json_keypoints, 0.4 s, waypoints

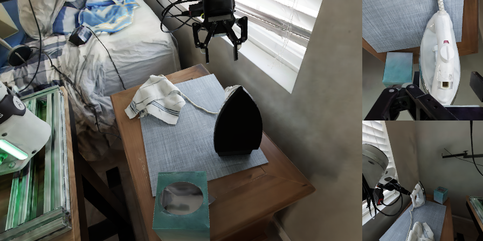R 549 -65 222, -26 -60 -75, 92 -40 -1, 70. Camera 284 -493 546, 19 65 -74, 90 -41 -13
{"arm": {"points": [581.1, 7.7, 312.4, 508.2, -46.8, 222.3, 590.4, -82.3, 221.7]}}

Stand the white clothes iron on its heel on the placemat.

{"arm": {"points": [579.6, 7.1, 314.4, 505.9, -48.2, 225.5, 587.8, -84.7, 225.5]}}
